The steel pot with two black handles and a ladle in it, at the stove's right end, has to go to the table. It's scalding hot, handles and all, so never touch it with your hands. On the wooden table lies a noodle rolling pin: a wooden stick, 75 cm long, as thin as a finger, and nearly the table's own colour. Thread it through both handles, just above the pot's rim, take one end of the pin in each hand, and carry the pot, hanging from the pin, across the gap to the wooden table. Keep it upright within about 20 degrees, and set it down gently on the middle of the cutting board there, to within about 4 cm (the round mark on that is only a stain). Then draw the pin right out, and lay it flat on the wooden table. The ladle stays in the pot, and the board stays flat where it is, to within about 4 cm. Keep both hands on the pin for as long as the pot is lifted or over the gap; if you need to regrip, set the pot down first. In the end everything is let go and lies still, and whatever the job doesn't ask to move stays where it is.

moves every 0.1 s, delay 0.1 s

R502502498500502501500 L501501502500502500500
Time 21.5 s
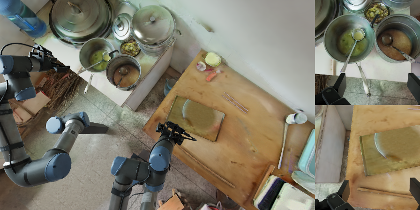C580 R519722257524588541586500450087 L361723350525587543586500449088

R504505495500503501500 L502502504500504499500
R511511489499508503500 L504506511500508498500
R515516485499511504500 L505508515500512497500
R523523477499518506500 L507512522500517497500
R527529472499521506500 L508513524501520496500
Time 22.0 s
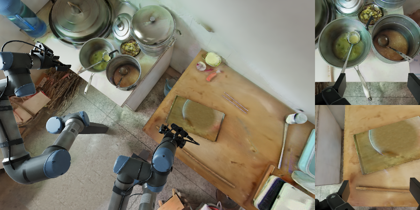C580 R524728251525590536579503438087 L363726355533586538577498437088

R535536464498526508494 L509514527501522495500
R538540461498528509494 L509514527501522495500
R541543457498531511492 L509514528500522495500
R542543457498532510500 L509514528500522496500
R542544456498533511495 L509514527500523495500
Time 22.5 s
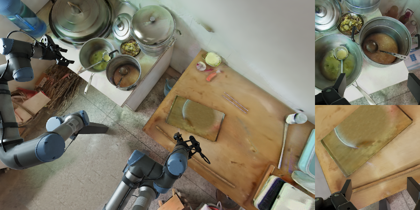C580 R542746233525594522542510410079 L367733367551583524550494414088

R542544456498533510500 L509514527501523495500
R542545456499532511494 L509514527501522495500
R542544456498532510500 L509514527501522496500
R542545456498532511494 L509514527500522496500
R542543457498533510500 L509514527500523495500
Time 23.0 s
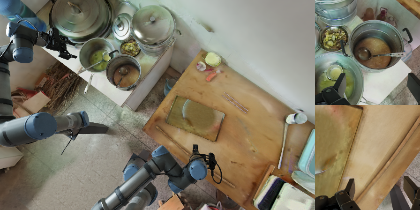C580 R561766213516598507490509401073 L370740380562578504516492402088

R541544458499532510495 L509515528500522495500
R540545459498531510500 L509515527501522495500
R534550465499526509500 L509515527501522495500
R529555470499522507500 L509514527501523495500
R519555480499515504500 L508515527500523496500
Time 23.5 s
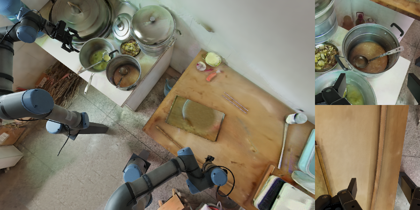C580 R579788196503600501446502416068 L375747392565573481479493402088

R513554486499510503500 L508515527500522496500
R506545493499505502500 L508516527500522495500
R503539496 L509515528501522495500
R500525499 L508515527501523495500
R500517499 L508515526501522496500
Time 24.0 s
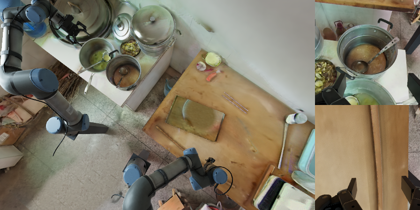C580 R582808193500600499439500421068 L378754405559569459446497416088

R500507499 L507514523500519496500
R500504499 L506512520500516497500
L504508513500511498500
L503505509500507498500
L501502504500503499500
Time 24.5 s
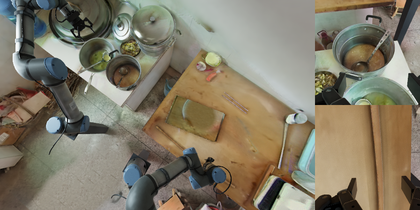C580 R582810192500600499439499421068 L380758413552567446428500431088

L500501502
hold
hold
hold
R500504500500500500495
R500509500500500500495
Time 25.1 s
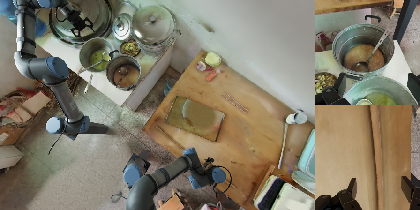C580 R582810192500600499439499421068 L380759413551566445427500432088

R500520500500500500489
R500528501500500500494
R500531501500500500493
R500529501
R500522501
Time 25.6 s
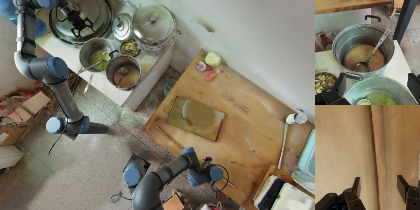C580 R582821192500600499439500421056 L380759413551566445427500432088

R500516501
R500507501500500500460
R500503500500500500460
R500500500500500500460
R500500500500500500464
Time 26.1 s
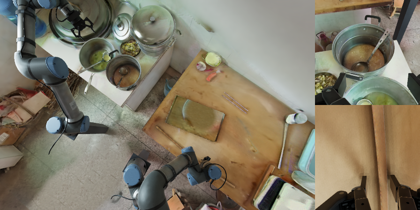C580 R582825192500600499438499421032 L380759413551566445427500432088

R500500500500500500469
R500500500500500500469
R500496500500500500469
R500492500
R500480501
R501471501
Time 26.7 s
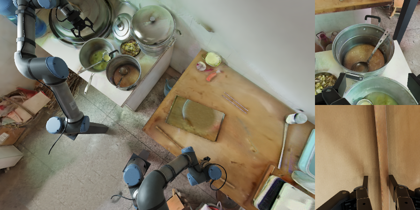C580 R582824192500600499438499421032 L380759413551566445427500432088

R499460502
R497456502501501500490
R478460508501504500490
R460469513501508500490
R439484519500510499490
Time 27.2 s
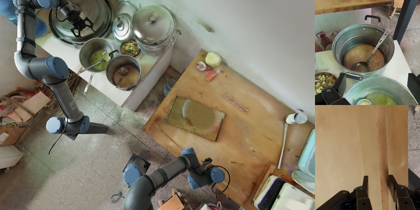C580 R574807194499600500435499424032 L380759413551566445427500432088

R433494520500512499490
R428500521500512500490
R429500521501513500490
R428500521501512500490
R428500521501512500490
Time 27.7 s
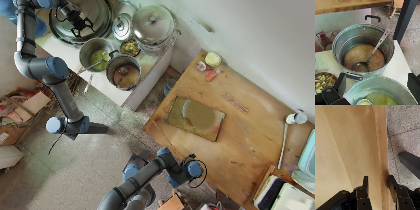C580 R542806203500600500421500438032 L380759413551566445427500432088

R430501522500512500490
R431502523500512500490
R443507527500509500490
R454510530501506500490
R469513529
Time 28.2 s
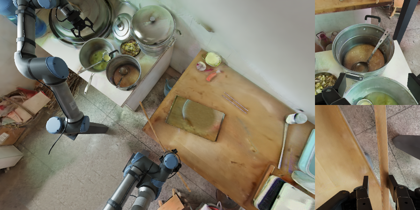C580 R515807213499600500413499451032 L380759413551566445427500432088

R477512527
R487509519
R492507513
R497503505
R499501502
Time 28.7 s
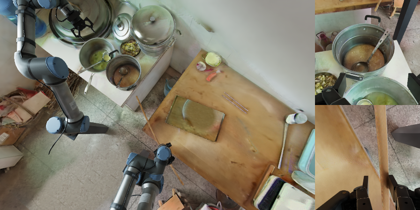C580 R507812222499600500412500453032 L380759413551566445427500432088

R499500500
hold
R498500504
R496500508
R491501517500501500490
R487501523
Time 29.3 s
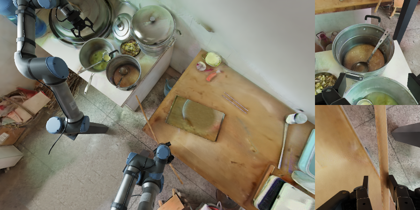C580 R506813225499600500412500453032 L380759413551566445427500432088

R484501529
R484501530
R485499529
R487498526
R490496521
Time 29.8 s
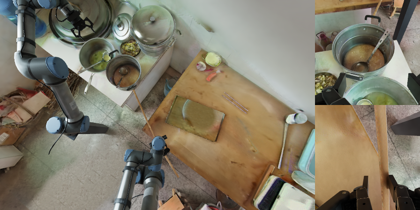C580 R498813237499600500411499453032 L380759413551566445427500432088

R491495518
R491495518
R490496520
R490498522
R489500522
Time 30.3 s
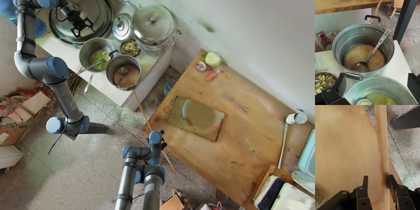C580 R494811246499600500411499453032 L380759413551566445427500432088

R491501518
R493501514
R497500507
R499499503
R500499501
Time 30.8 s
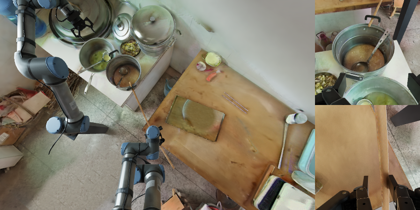C580 R491812251499600500411499453032 L380759413551566445427500432088

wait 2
R498500505
R496500508
R491501518499500499490
R487502525
R480503538
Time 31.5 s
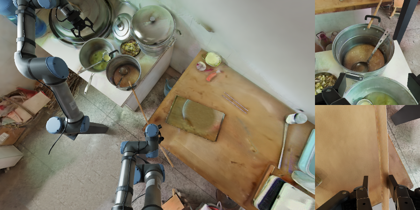C580 R488812257500600499412500453032 L380759413551566445427500432088

R477504544
R472503554
R470503557
R468502559
R469502558
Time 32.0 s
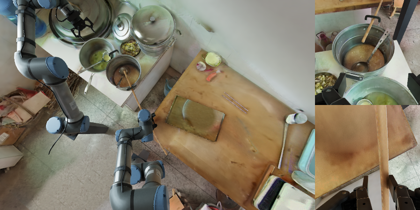C580 R476814280500600499412500453032 L380759413551566445427500432088

R472502553 L501503503501501501500
R475502547 L502506505
R480502537 L504514513504503503500
R483501531 L505521519505505504500
R485501527 L507527525508507505494
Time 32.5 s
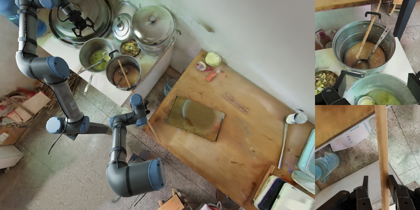C580 R465814301500600499411500453032 L382762417547570447425501434088

R485501527 L507529527508507505494
R486500525498500499490 L508530528508507506491
R488499522497500499490 L508531529508507506500
R490497519496500498490 L508531529508507506495
R491497516497500498490 L507531528508507506500
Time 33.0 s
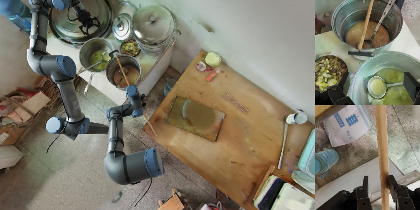C580 R460814311501600497412500453032 L385774428536580451418501442079

R490498518 L507531528508507506494
R489500519 L508531528508507506500
R488500524 L507528526508507505494
R486500525 L507526524507507505500
R489500521 L504519517505505504500
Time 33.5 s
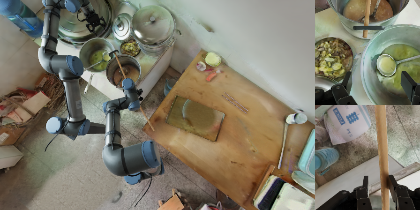C580 R454813322503600495412500453032 L388788442522589459412500453071

R492501514 L503514512503503503500
R496501506 L501507505
R498501502 L501504503
hold
hold
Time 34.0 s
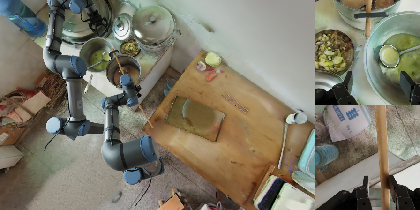C580 R452813325503600495412500453032 L389791445519590461410499456070

hold
hold
hold
hold
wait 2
R500500500499500500525
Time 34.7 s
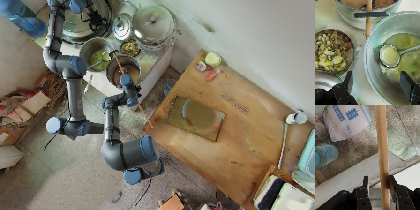C580 R452813325503600495412500453032 L389792445519590461410499456070

R500500500499500500525
R501499498500500500524
R503500495501500500515
R508500485
R513500479
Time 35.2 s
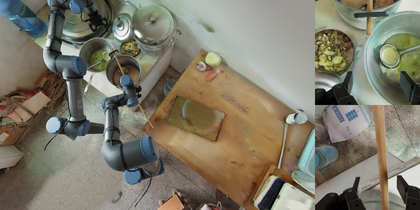C580 R453814324503600495412500453056 L389792445519590461410499456070

R519501468501500501500
R522502462
R527502451502499501494
R530503446502499501494
R532503443502499501492
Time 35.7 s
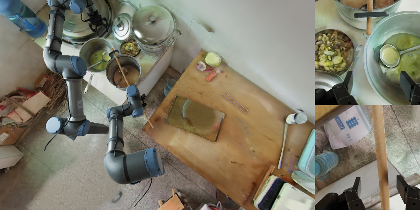C580 R462815306502600496412500453053 L389792445519590461410499456070

R532504443
R528503449502500501495
R526503453
R520502464502499501500
R517501470
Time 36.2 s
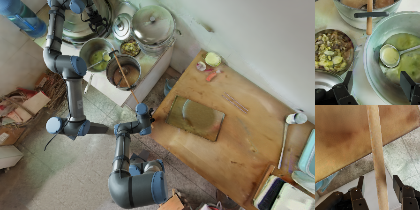C580 R477817280500600499412500452045 L389792445519590461410499456070

R510500482
R507500487
R503500495501500500460
R502499498501500500460
R500499501500500500460
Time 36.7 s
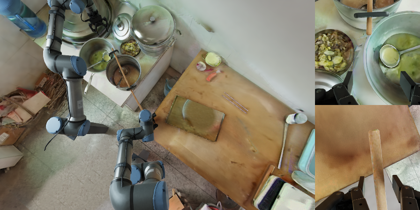C580 R480818275500600500412500452026 L389792445519590461410499456070

R500499500500500500475
R500499500500500500479
R500499500500500500479
R499499503500500500479
R497499507
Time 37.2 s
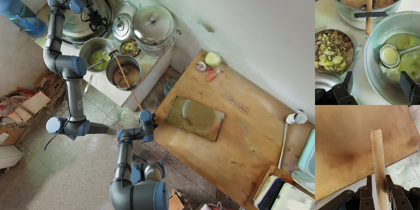C580 R480817275500600499412500452022 L389792445519590461410499456070

R493499515 L500504500
R489498521 L500508500
R485498530 L501518500
R482498535 L502523500
R479498542499500500490 L502529499
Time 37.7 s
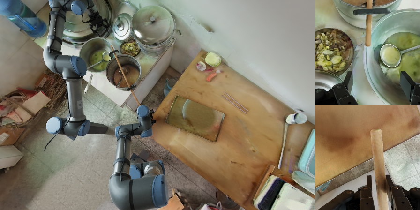C580 R475816286500600500412500452022 L390798445518590461410499456070

R477498544 L502530499
R477498544498500499490 L503528497500500499493
R478498541 L504526495500500499493
R483498533 L504523493500500500488
R486499527 L504521492501500500494
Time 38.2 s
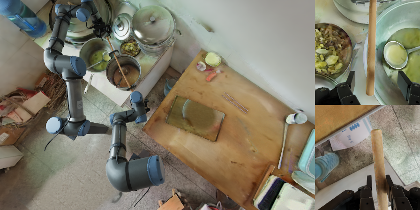C580 R466815303501600498412500452022 L391810443519590461410500456064

R491500518 L504515493501500500492
R494500512 L503511495
R498500505 L502504498500500500460
R499500502 L500501499500500500460
L500498500500500500460
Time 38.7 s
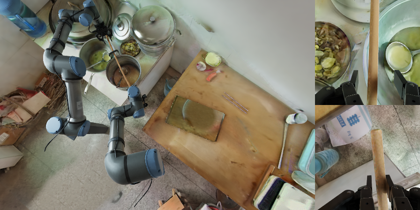C580 R462815310501600498412500452022 L392817441519590461410500456038

L500498500500500500462
L500498500500500500478
L500499500500500500480
L500499500500500500480
R500497500 L500496500500500500480
R500494500 L500493500
R502484499 L502484499
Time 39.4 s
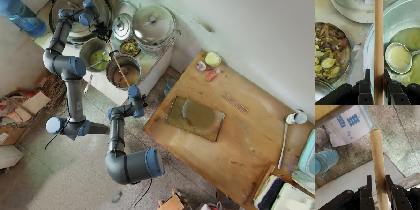C580 R462815310501600497412500452022 L392816441519590461410499456020

R504476499 L503477498
R512466496 L508466494501499500490
R518462493501499500490 L512461490
R525456490501498500490 L517455485501498500490
R527453489 L518453483500497500490
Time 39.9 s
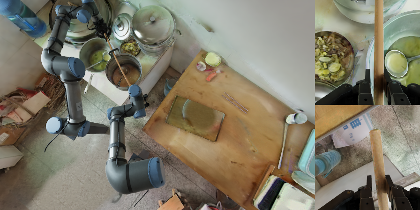C580 R468801307501600497413500451022 L396802437519590461411499455020

R530450488500498500490 L519451482500497500490
R531450487500498500490 L520451481
R535453486501497500490 L523453479501498499490
R538456484501497500490 L525455476501497499490
R545461481501496500490 L529461472501496500490
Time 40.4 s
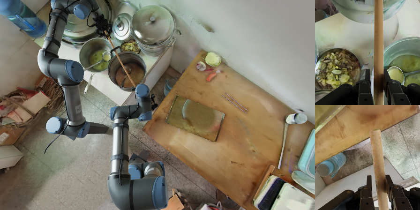C580 R481782301501600497415500448022 L405783429521590462413500451019

R549465479501496500490 L532466469500496500490
R556474476501496500490 L537475464500495500490
R559480475501496500490 L539481462500495500490
R564489473500495500490 L541489459501495500490
R565494473501495500490 L542494458501495500490
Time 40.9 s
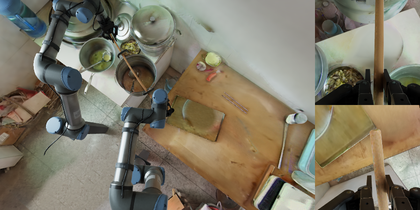C580 R505770291501600497418500442022 L421771413523590464416499445019

R565498473500494500490 L542498457501495500490
R565499473500495500490 L543498457500494500490
R565499474500495500490 L543498457500494499490
R565499473501495500490 L544498456500494499490
R565499474501494500490 L543499457500495500490
